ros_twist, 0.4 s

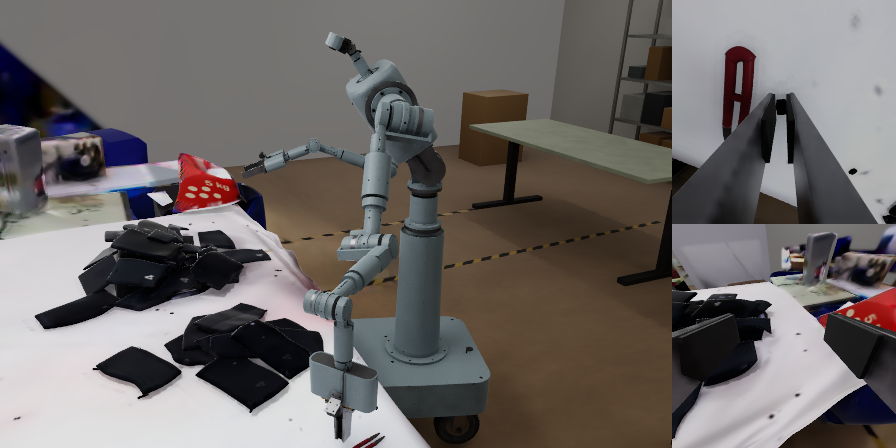R 641 -425 259, 94 1 -34, 0 -100 -1, 88. L 330 958 26, 1 1 -100, 82 -57 0, 10. Base. Head 0 66. Camera 410 2030 912, -6 -94 -34, -100 6 0

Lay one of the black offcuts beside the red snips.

right_twist: {linear: {x: 0.000, y: 0.000, z: 0.000}, angular: {x: 0.00, y: 0.00, z: 0.00}}
right_gripper: {position: 0.087}
left_twist: {linear: {x: 0.000, y: 0.000, z: -0.019}, angular: {x: 0.00, y: 0.00, z: 0.00}}
left_gripper: {position: 0.034}
cmd_vel: {linear: {x: 0.000, y: 0.000}, angular: {z: 0.000}}
head: {pan: 0.00, tilt: 0.00}
